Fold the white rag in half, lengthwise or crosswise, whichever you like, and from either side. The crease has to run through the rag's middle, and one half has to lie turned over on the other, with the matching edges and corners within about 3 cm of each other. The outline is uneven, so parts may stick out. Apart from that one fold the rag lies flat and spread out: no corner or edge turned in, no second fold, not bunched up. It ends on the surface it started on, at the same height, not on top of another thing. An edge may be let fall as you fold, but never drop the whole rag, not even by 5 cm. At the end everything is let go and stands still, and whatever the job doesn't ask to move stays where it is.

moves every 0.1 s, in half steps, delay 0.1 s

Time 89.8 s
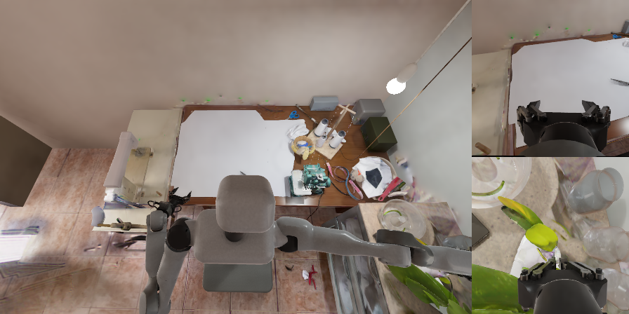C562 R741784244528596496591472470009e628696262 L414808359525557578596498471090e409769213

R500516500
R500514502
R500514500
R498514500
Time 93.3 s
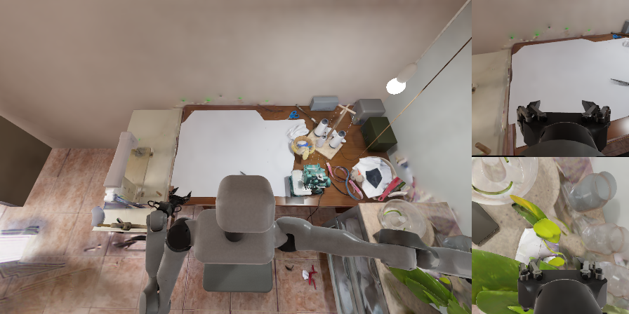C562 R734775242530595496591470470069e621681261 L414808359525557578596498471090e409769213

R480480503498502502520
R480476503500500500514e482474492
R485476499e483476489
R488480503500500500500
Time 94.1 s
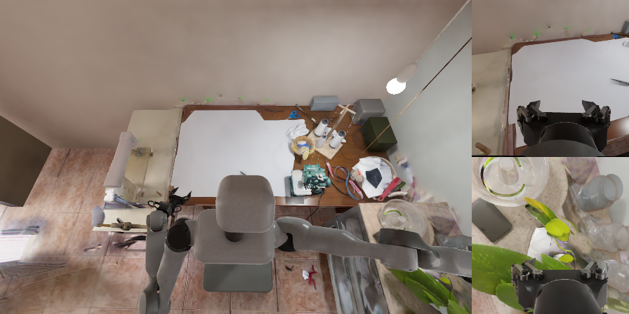C562 R727772244527596497592473470088e616674260 L414808359525557578596498471090e409769213

R496484499
R500486498
R503488497
R505490497
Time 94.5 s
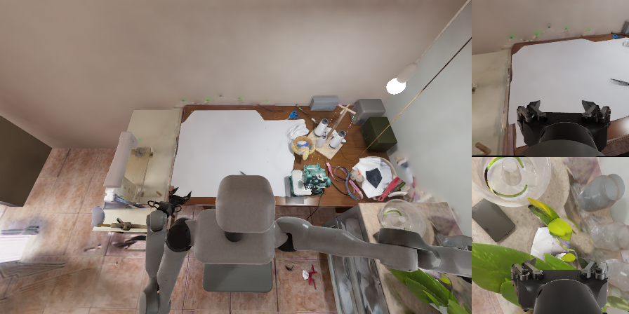C562 R725771244526596497592474469088e615673260 L414808359525557578596498471090e409769213

R505490497
R503492497
R503496497
hold
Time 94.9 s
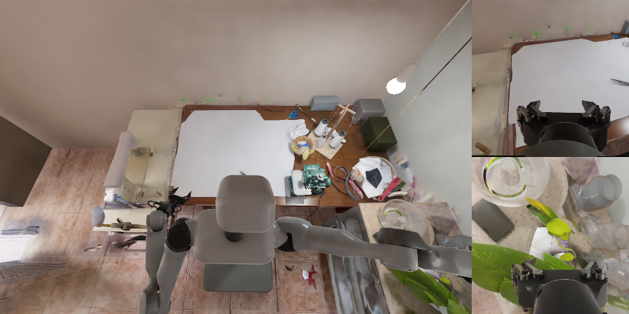C562 R726770244527596497591473469088e615672260 L414808359525557578596498471090e409769213

hold
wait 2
R483500524502504500500
R466498549502510500500
R467496545502508502500
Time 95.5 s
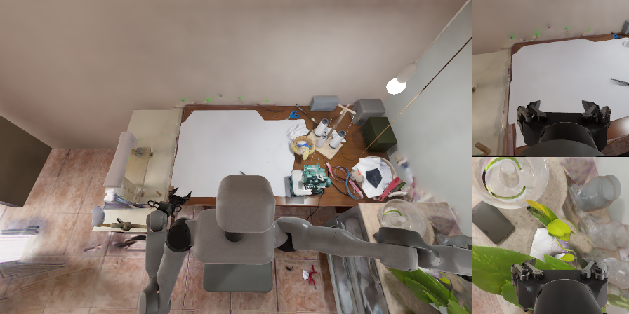C562 R724770246528596496590473466088e614671261 L414808359525557578596498471090e409769213

R470494540502506502500
R470496540504510499500
R469498544504508499500
R481496525
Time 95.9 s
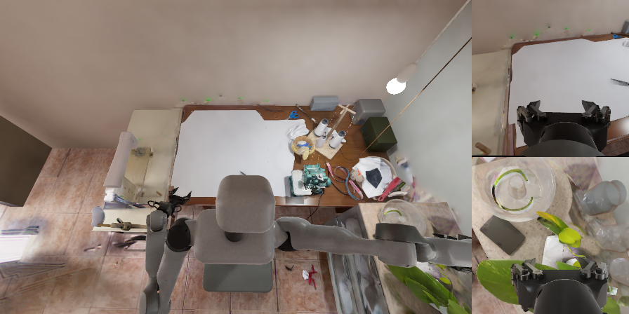C562 R718770255527596497588474460088e609665263 L414808359525557578596498471090e409769213

R484496520500502500500
R484498520500504500500
R483498524502504500500
R488498519
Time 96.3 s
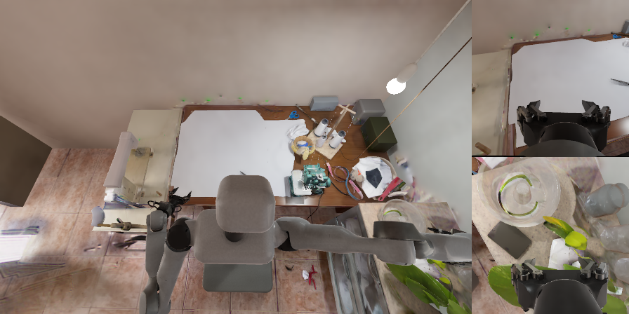C562 R715770259527596496586474457088e607662264 L414808359525557578596498471090e409769213

R489498515502502500500
R491498512
R491498512500502502500
R492498512500504500500e497492523
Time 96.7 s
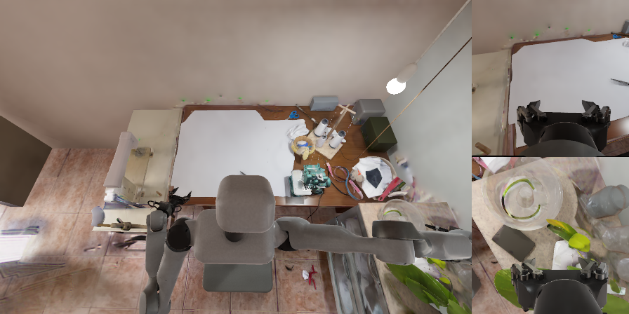C562 R713769261528596497586474455088e605660265 L414808359525557578596498471090e409769213

R492500512e496490526
R493500504
R496498501
hold
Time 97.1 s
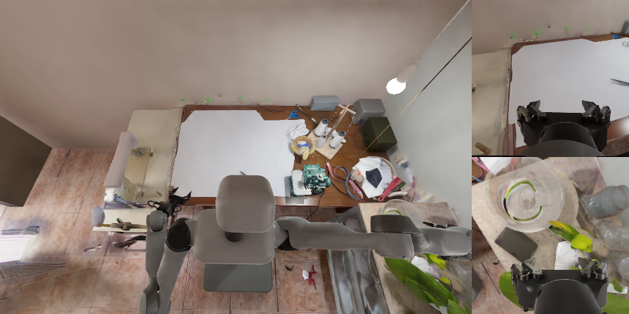C562 R712769263528596496585474454088e605659268 L414808359525557578596498471090e409769213

hold
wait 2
R509522494500494502472
R521544485498488500472
R524560478494488501460
